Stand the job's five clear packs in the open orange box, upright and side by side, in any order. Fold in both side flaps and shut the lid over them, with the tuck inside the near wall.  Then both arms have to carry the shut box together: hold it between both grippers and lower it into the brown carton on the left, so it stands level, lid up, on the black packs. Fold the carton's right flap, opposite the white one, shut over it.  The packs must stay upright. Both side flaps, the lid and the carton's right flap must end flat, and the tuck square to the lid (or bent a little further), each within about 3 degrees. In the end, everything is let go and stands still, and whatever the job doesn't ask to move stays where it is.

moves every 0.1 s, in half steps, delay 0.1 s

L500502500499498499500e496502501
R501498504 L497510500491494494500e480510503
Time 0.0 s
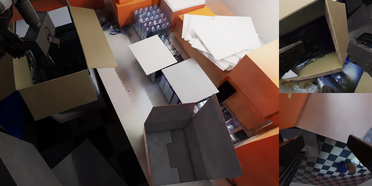C563 R537711220498600498571500430086e534682176 L404661379500600498499498400086e360634385

R501498504 L492520500484488490500e462522504
L486526503479482487500e445530504
L483528506474476483500e428534502
L479528510474470480500e412534495
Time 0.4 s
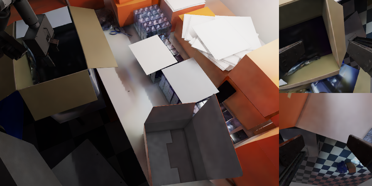C563 R537711220498600498571500430086e534682176 L402666379507599486508485401086e351639385

L475522517476466479500e401530489
L470510527479462476500e391520482
L468498538484458473500e385506473
L465484547491458475500e385490465
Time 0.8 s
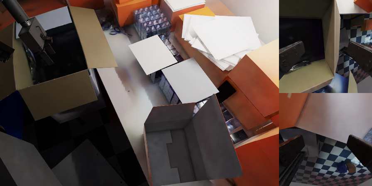C563 R537711220498600498571500430086e534682176 L396670383529592474529465411086e330644382

L466466554500460477500e392466461
L473448555507462479500e404448458
L485432552515468482500e419430459
L502418544523478483500e439416462
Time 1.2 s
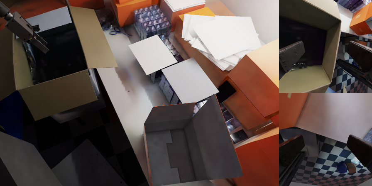C563 R537711220498600498571500430086e534682176 L390661394551585487546460421086e308636374

L524408530525486486500e460404466
L551406511527496487500e484398473
L578412487527506490500e507398479
L602424460525516491500e528402489
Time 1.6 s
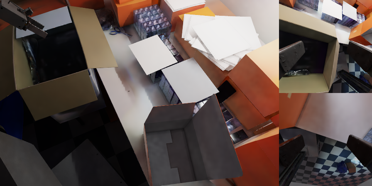C563 R537711220498600498571500430086e534682176 L398642398560579506549470418086e301617368

L619442435520524491500e545412497
L624460412513528493500e558424501
L623476394508532494500e566436507
L614490382506532494500e569450510
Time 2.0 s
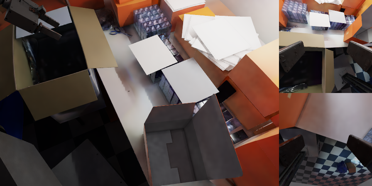C563 R537711220498600498571500430086e534682176 L422631383566575505531478407086e310599367

L597500379500530494500e566462510
L579506387496528496500e562472508
L559506404496524496500e552482507
L541506428497518497500e540488506
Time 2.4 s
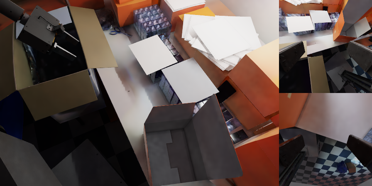C563 R537711220498600498571500430086e534682176 L441632359568573490510477403086e323591368

L524502456499510499500e525492503
L510498482e510498501
L506496494
L504494499
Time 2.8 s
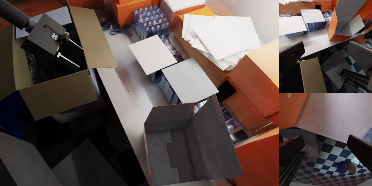C563 R537711220498600498571500430086e534682176 L445633351568572485503476403086e328590369

L503494497
L503496497
L503494497
L503496497
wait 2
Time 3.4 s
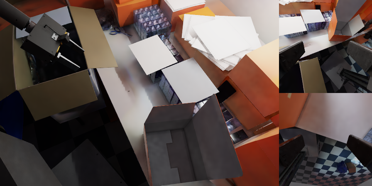C563 R537711220498600498571500430086e534682176 L446633351568572484503476403086e329590369

hold
R508500497501520501500 L530532465497498500485
R516500496503542503500 L559566429494494500485
R518500496504546504500e513488470 L568578418494494503480
R518502496503544506500e517482460 L566578419496496501483
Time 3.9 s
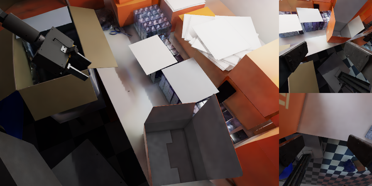C563 R539710220497600500556502417086e533683175 L454640340569571485506473404067e337588369

R521502493503546506500 L566578419496496501479
R520502494504546504500 L566578416497496500483
R518502496504544504500 L566580416497498500479e624546502
R518502496504546504500e507488470 L566580416496496501483
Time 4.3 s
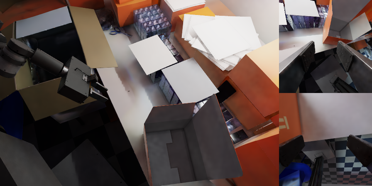C563 R544711219494600505524506403086e535681169 L469657323569571485512469406037e361595372

R520502494503546503500e508486466 L566580416497496503479
R521500493501544504500 L566580416499498501483
R517502497504544507500 L568574415496494501489e613566454
R516504501506544506500 L570568412493492501493e604570443
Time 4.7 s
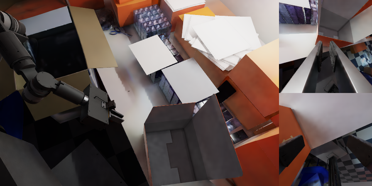C563 R548711218493599509488509401086e535680165 L484674306569571487517466407009e386602364

R511508508507544510500 L576560412489490503495
R506510517510542513500e491506486 L582552418489488503500
R500514525511540514500e489510486 L596538446493492501500
R499516530514540517500 L609528473496496501500
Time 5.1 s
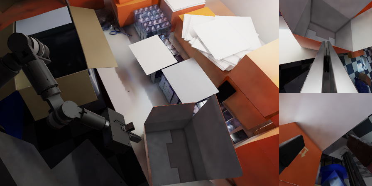C563 R550713221490598519455512412086e533682163 L503686289569571487525460412000e406614349

R497518534517540517500 L590538488
R496518535517538517500 L566552496
R494520537517538520500 L541570498
R496520538517538520500 L521584499
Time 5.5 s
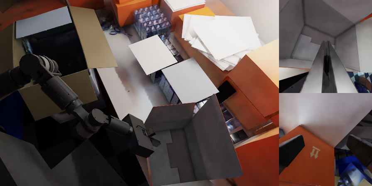C563 R549717228485593534428514432086e527687162 L521695288569571487526459413000e414622336

R496518535516538518500 L496550499e501546504
R496518535516540518500 L476512496e492520523
R494520537518540518500 L473500496
R494520537518538518500 L472500497
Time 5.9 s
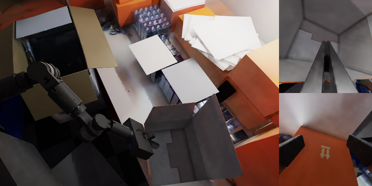C563 R549721236486585550409509459087e518694162 L519704287569572487526459413000e415629336

R496518535516538518500 L472500497
R496518535516540518500 L473498499
R497512520510522510500 L480460500
R499504504 L486422500
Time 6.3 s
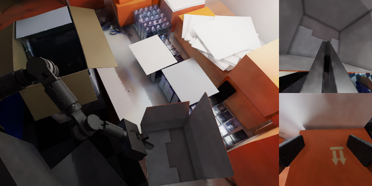C563 R548725243491577563401500486087e507700162 L513703286569572487526459413000e412628341

L453424502e477460537
L418438506e463472557
L407448512504510501514
L402456516508518503507
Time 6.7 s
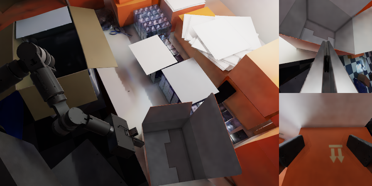C563 R548725244491577564401500487086e506700162 L500688287568572486525460412004e407619349

L417458519517532506508
L434458519523548508510
L439458519523550508517
L439460519523550508514
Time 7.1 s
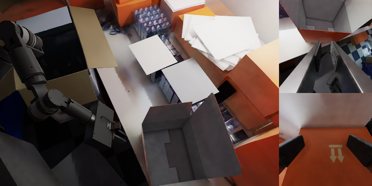C563 R548725244491577564401500487086e506700162 L483679291559578479499474403022e396607358

L439460519523552511516
L439460519523550511513
L438462517523550511516
L438462517523552511513
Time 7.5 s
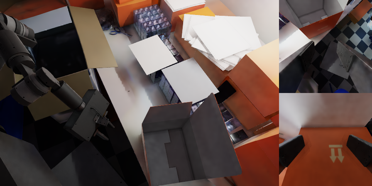C563 R548725244491577564401500487086e506700162 L469671294542587473460490409048e389600361

L436462516523552511516
L438462517524552510514
L466478509514528506500
L493496501
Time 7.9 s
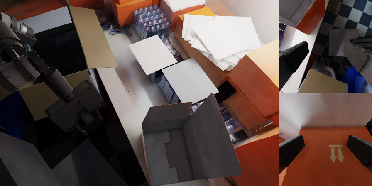C563 R548725244491577564401500487086e506700162 L457663298525594476430500429070e387598361

hold
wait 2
R517498520
R534498539
R513498552503494500500
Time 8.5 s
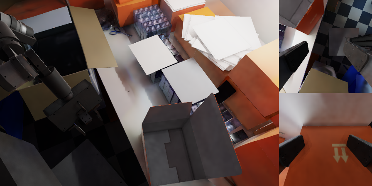C563 R551725247491577564401500487086e508700165 L456662298525594476429501430070e388597361

R487498558504488501500
R476498564506486503500
R473498569507484501500
R471498569507484501500
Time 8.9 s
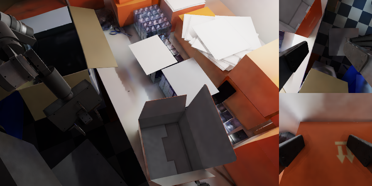C563 R549725259485574565402499479086e512698173 L456662298525594476429501430070e388597361

R472498568507484501500
R472498568507484501500
R471498567507486501500
R469498568506486503500
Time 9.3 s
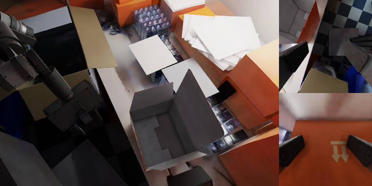C563 R542725274477571567406500467086e514697183 L456662298525594476429501430070e388597361

R469500568506484503500
R469498568506486503500
R469498565506488503500
R466498565506488503500
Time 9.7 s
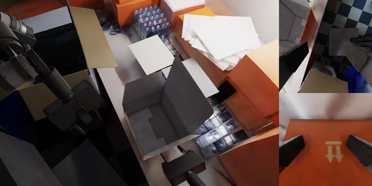C563 R536725289468567567410500457087e515694192 L456662298525594476429501430070e388597361

R462498564506490503500
R458498562506494503500
R459498561506494503500
R477498534
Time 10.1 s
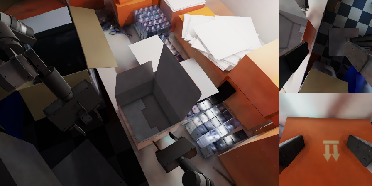C563 R527725303462564567413500451087e514692201 L456662298525594476429501430070e388597361

R494498509
hold
hold
L518518521500474508487
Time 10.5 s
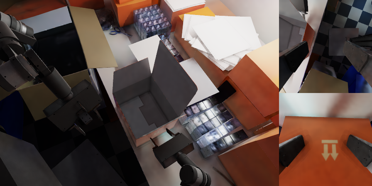C563 R525725306461563567414500450087e513691203 L456662298525594476429501430070e388597360

L540540542500446514487
L544546549503440514482
L543544548504440516485
L541546547503442517482
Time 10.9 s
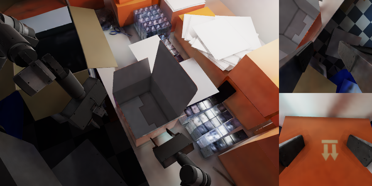C563 R525725306461563567414500450087e513691203 L464670307523596486462495408047e392597356

L541546547501442516485
L543546548501440516482e542508452
Re507500490 L540546548503440517485e546516445
Re508500489 L541546547503440517485
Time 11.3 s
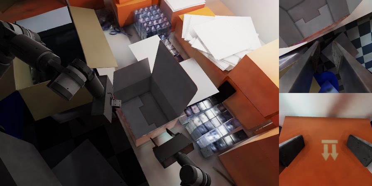C563 R525725306461563567414500450087e513691203 L474680318515599496508495400021e401600347

L540548545503440517488
L547562538500460511491
L555578532500478506494
L527590515501490504500
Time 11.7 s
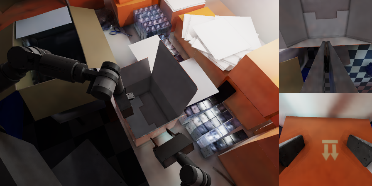C563 R526725306461563567414500450086e514691202 L484692328506600501544498410000e413611334

L501596499
L486568492
L475542486
R489502500500506500500 L476518493
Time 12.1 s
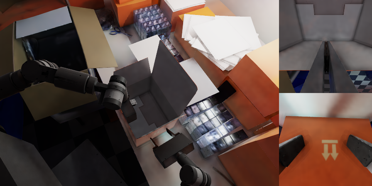C563 R525725306461563567414500450086e514691202 L484709328503600502546500411000e415622333

R477502500500512500500 L476502496
R463504511503508500500 L468498513
R456504524504502501500e480510494 L459498530500502500500
R449502537504502504500e483504503 L455498543
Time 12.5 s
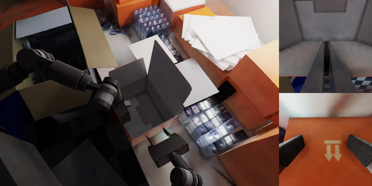C563 R520725307465562570411500455087e509694201 L477710329503600502546501411000e411617342

R446500545506502503500 L453500552499504499500
R449500551506502503500 L455500560
R452500557506504503500 L458498562500502500500
R462500550506504503500 L466498554
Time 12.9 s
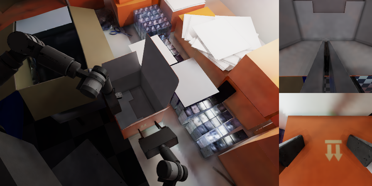C563 R509725318465558574410500457087e504695202 L467710340504600501544499410000e402613354

R468500541e504492510 L473500547500502500500
R517488474511528503500e484532431 L494462528
R566478408518554504500 L514424514
R573488409514558503495 L510402493500508497514
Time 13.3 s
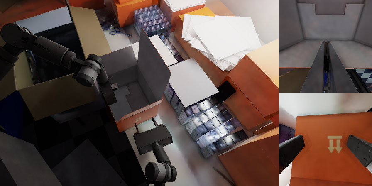C563 R509722318476551583404501472087e497698198 L463705349503600502543500410000e397610359

R572492436511560500495 L499392479500516494507
R572492464508562497491 L494414449499536490508
R571494483506560497492e400496507 L488442424500552486510
R568492488506560497490e403482530 L486450418499556484516
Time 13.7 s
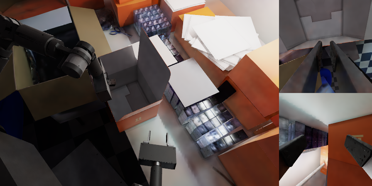C563 R526720306518544588402501519077e475704185 L463685340509600500523498403015e392601359

R569490490506560494492 L487452417497558483513
R568490491506560497490 L487454414497558483516
R571490488504560493492e530500524 L486452415497560483514
R572494501504558493492 L486452415497560483517
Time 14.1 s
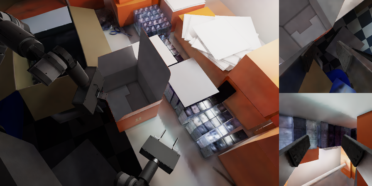C563 R541719304555541573421499561063e466701192 L460675321519598491477495403041e387597361

R579496511504558493494 L486454412499558484514
R574508539501544493500e594472590 L486454412499558484516
R568522562499532496500 L484454414497558483513
R540508537499516499500 L491474452497532492500
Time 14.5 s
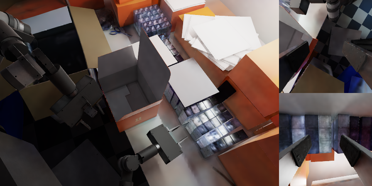C563 R556722309580538547449499586057e479698205 L457665303525595479436500423068e386596361

R510492510 L497496489
hold
hold
hold
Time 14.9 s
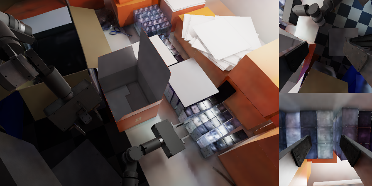C563 R560722312582537544453500588057e485694212 L456662298525594475429500430069e387597361

hold
R518502507499500499494 L501500501
R535504515499500499494 L503498500
R544500521
R548498525e554472525
R550498527e557466528
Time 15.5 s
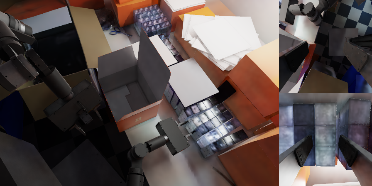C563 R567723316582537544453501588051e490691216 L457662298525594475429500430069e387597361

R551498525
R527496515500500500479
R506496506500500500479
R499500501500500500460
